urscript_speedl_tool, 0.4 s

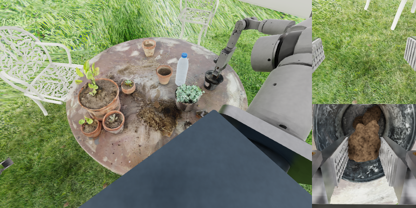R 399 675 695, 1 100 0, 70 -1 72, 33. L -719 735 162, -45 68 58, 80 1 60, 81. Base. Head -36 54. Camera 777, 1 82 57, 100 -1 0

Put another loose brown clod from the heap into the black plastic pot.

speedl(in_tool([-0.004, 0.001, 0.041, 0.00, 0.00, 0.00]), a=5) # right
rq_move(157) # right
speedl(in_tool([0.000, 0.000, 0.000, 0.00, 0.00, 0.00]), a=5) # left
rq_move(0) # left
set_base([0.000, 0.000, 0.000])
set_head([0.00, 0.00])
